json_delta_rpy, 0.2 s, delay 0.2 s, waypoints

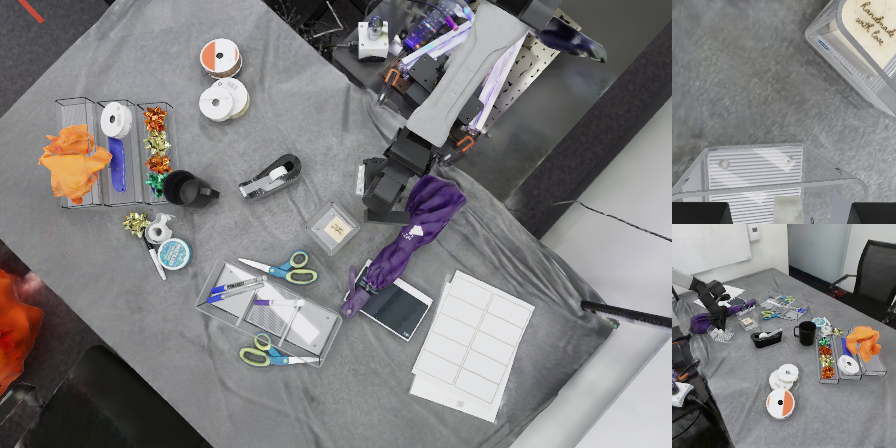R 281 8 63, 24 -9 -97, 62 -75 22, 16. Camera 460 61 843, -4 -4 -100, -69 73 0

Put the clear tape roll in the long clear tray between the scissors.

{"arm": {"position": {"x": 49.8, "y": 46.3, "z": 105.0}, "rotation": {"roll": 8.7, "pitch": -10.7, "yaw": -4.9}, "grip": 0.00}}
